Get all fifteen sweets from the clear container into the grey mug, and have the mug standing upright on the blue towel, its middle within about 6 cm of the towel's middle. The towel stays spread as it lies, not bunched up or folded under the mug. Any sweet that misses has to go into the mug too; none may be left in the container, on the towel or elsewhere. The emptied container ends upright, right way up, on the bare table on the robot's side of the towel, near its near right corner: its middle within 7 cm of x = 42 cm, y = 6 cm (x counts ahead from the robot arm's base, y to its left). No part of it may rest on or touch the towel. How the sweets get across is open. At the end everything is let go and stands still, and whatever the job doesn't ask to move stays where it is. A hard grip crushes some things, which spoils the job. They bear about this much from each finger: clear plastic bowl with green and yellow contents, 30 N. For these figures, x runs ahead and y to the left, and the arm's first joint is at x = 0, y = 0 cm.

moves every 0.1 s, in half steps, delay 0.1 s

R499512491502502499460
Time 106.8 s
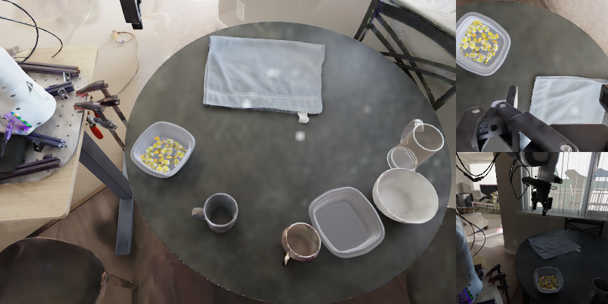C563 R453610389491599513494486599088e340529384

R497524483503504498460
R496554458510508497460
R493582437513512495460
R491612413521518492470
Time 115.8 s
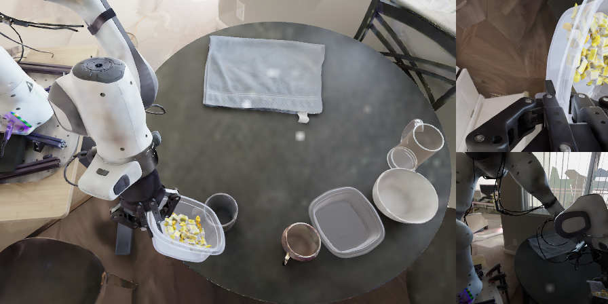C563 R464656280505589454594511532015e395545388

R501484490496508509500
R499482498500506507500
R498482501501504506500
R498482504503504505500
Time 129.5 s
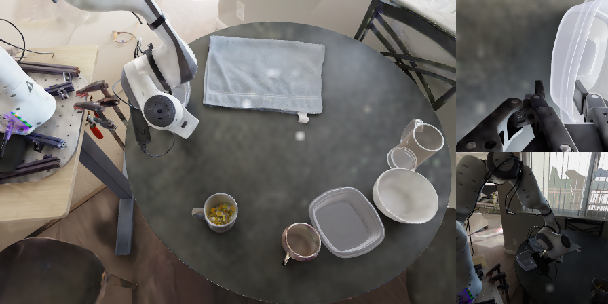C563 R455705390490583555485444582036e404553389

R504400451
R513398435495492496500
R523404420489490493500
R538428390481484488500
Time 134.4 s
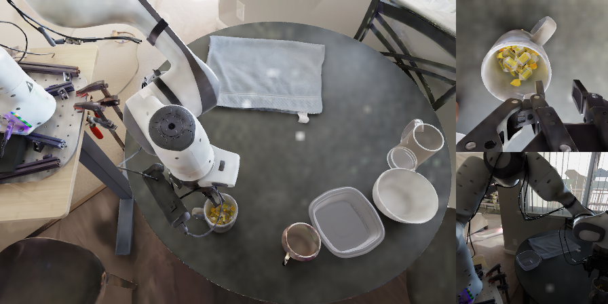C563 R490680312511599506444501583036e405556374

R511570487
R511570487
R513564486
R517548485
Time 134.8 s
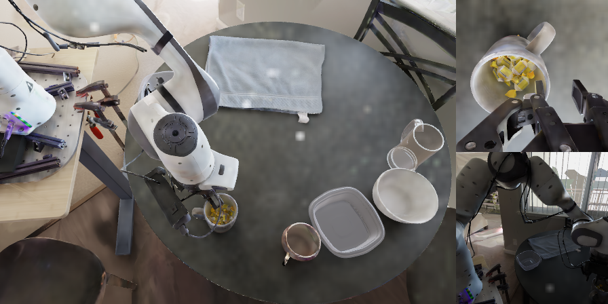C563 R488687312509599506444500583036e407558373

R520534486
R521522485
R521516485
R520516486
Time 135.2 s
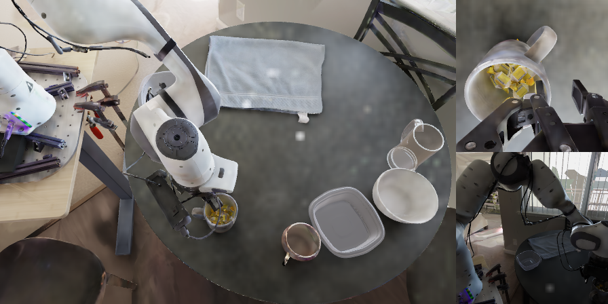C563 R488691312509599505444501583036e409560372

R520516486
R521516488500500496464
R518514487500500496464
R515512489499500498467
R509508495499500498477
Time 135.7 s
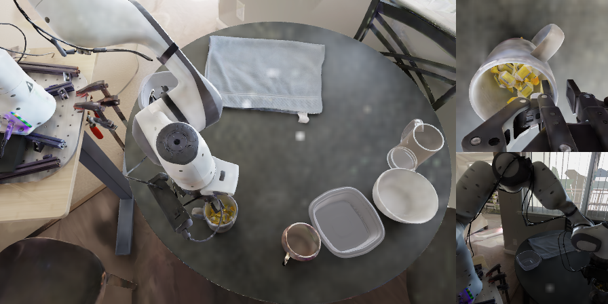C563 R490692311511599506444501583019e410561372

R505502497500500500486
R501500502500500500491
R499498503500500500491
R499498503500500500491
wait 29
R497490499
R497480499
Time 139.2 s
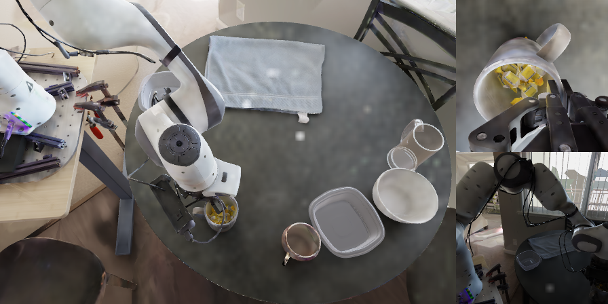C563 R491692311511599505444502583009e410562372

R502462511
R507444524500496500491
R516436560500492500491
R524436593499486503491
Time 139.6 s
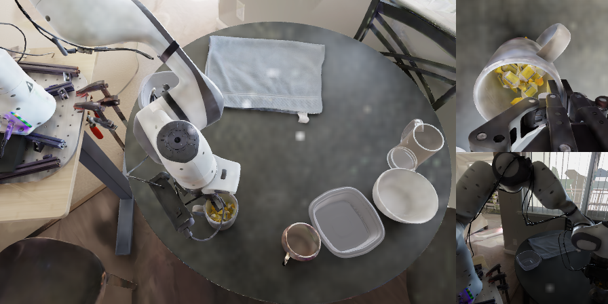C563 R491690313512599506444502583009e409560373

R528450632500480504491
R533464655499476505491
R536478669498474504491
R537484671498474504491
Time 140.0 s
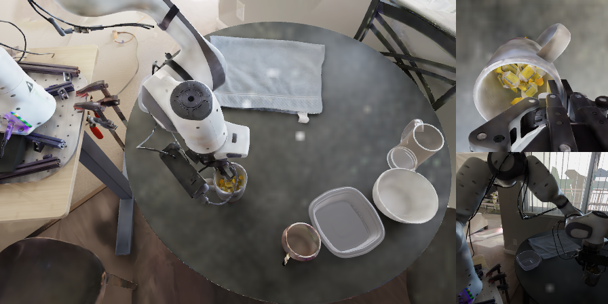C563 R497684332512599508436502577009e406556380

R540486667497474502491
R542484659496474500491
R546484654495474499491
R548482653495474499491
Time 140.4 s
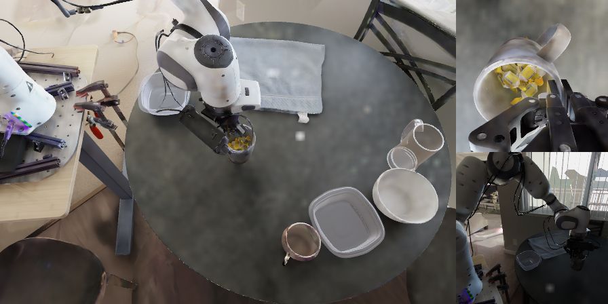C563 R502684361509599510426500567009e405554389

R552482653495474499491
R559482656495472499491
R563484655495472499491
R566488656495474499491
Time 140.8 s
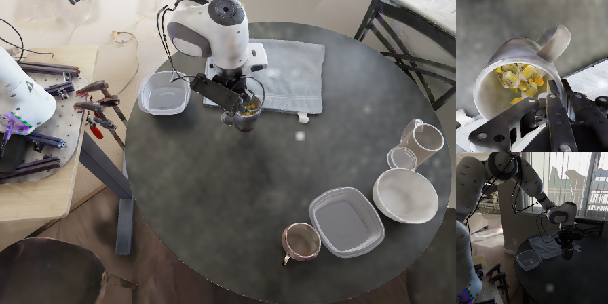C563 R507683388508599511417500555009e405555397

R569494654494474501491
R568500652494474501491
R570504644494476501491
R569506638494476501491
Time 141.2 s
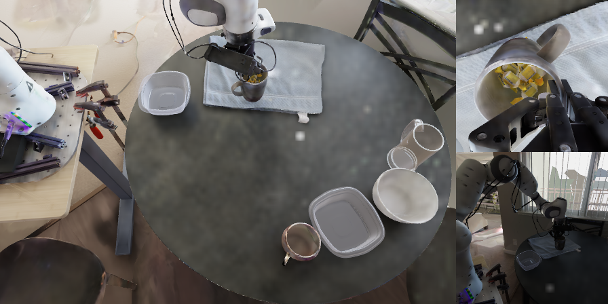C563 R513681414508599513410502543009e406558404

R566506621494478501491
R564506609494482501491
R557514582494486501491
R553522564494488501491
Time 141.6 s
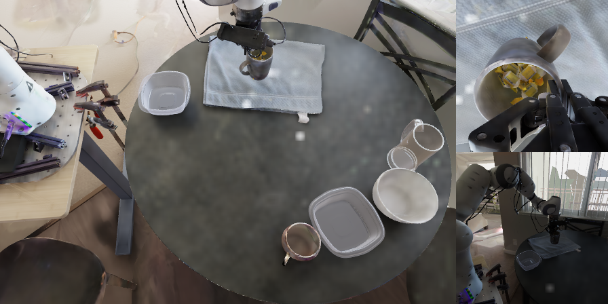C563 R518681435506599514405502533009e409564410

R546534538494492501491
R538544522494496501491
R532546507494498501491
R528544500494498501491
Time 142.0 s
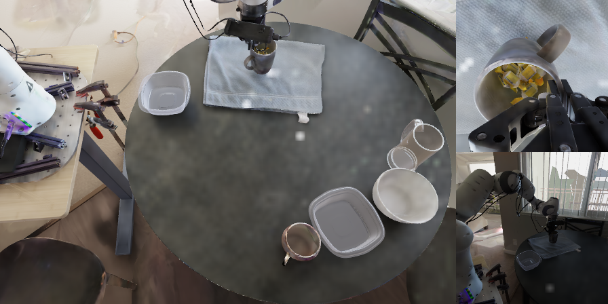C563 R521685442506599514404501528009e412570412

R527532498494500501491
R527520498
R527510498
R524506498
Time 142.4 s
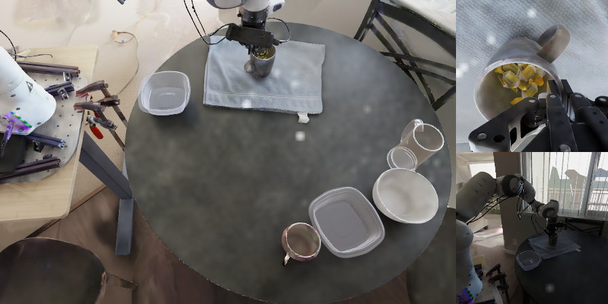C563 R522690443505599513404501528009e414574413

R523506496
R520504495
R519504496497500499527
R516504495498500501527
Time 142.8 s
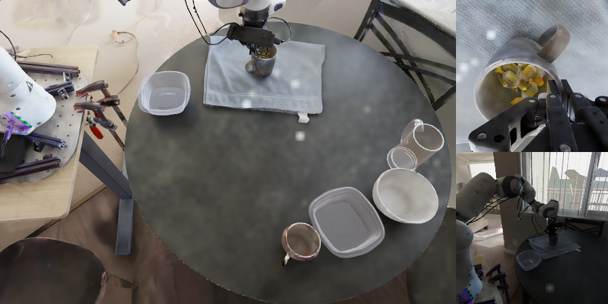C563 R523690443505599511404502528010e414575413

R511504496500500500526
R506502499500500500517
R499502503500500500508
R494502506
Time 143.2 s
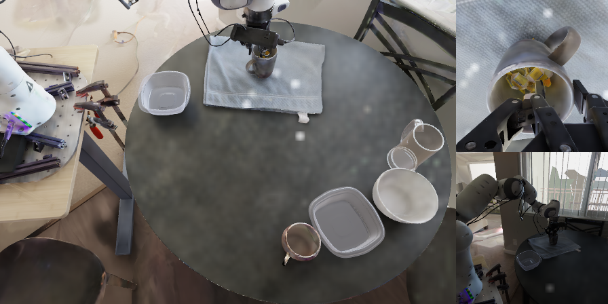C563 R526690441505599511404502529036e416577412

R493500504
R494500501
R495500499
R495500499
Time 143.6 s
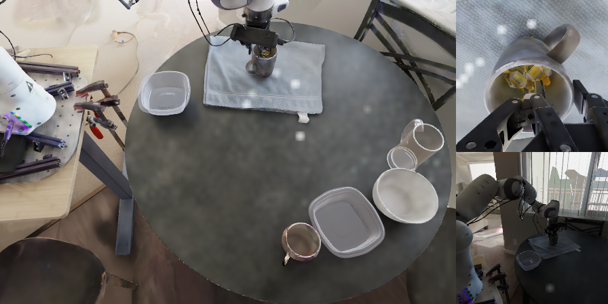C563 R525691442505599511404502528036e416577412

R495500499
R495500499
R495500499
R495500499
R495498499
R497498499
R499496498
R499496498
R500496496
R500496496
R499496498
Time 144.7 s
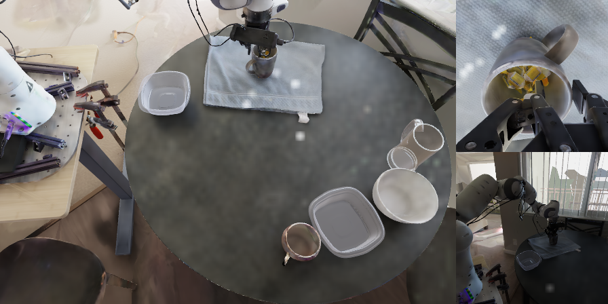C563 R525691442505599511404502528036e415577413

R499496498
hold
hold
hold
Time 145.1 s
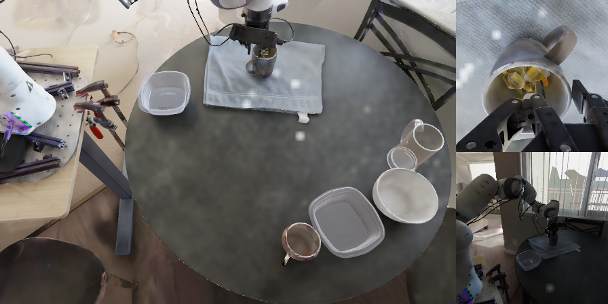C563 R525690442505599511404502528036e415577413

hold
R503492501
R503484501
R500458500
R497436499
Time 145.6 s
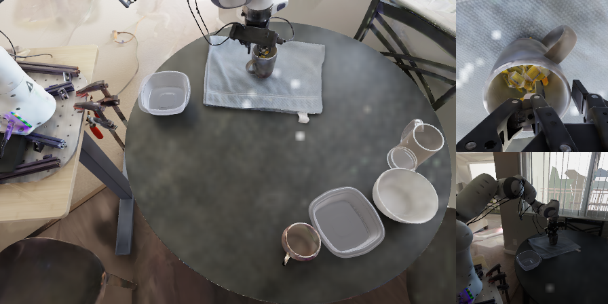C563 R525689442505599511404502528036e415576413

R481408495501500502540
R464388491500498504540
R447386485500498504540
R436390482499500505540
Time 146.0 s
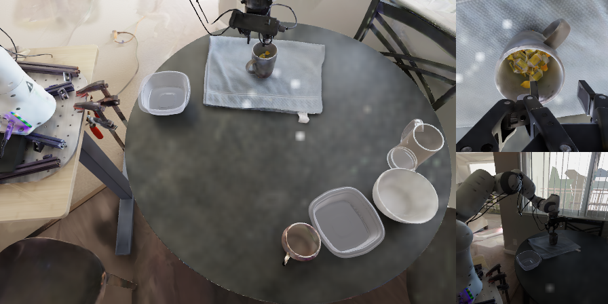C563 R525677442507599511404504528052e411569411

R437418484499500505532
R443442485499500505523
R457472490500500504514
R473492493499500503506
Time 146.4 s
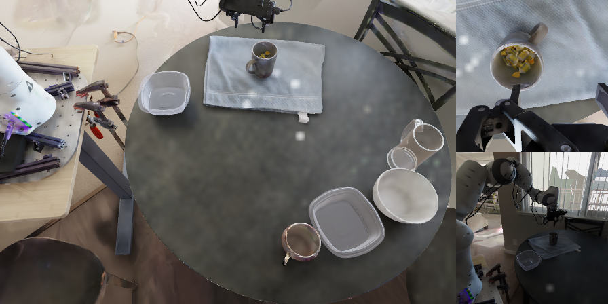C563 R518663440507599512404503528085e404558409

R484502496
R495504499
hold
hold
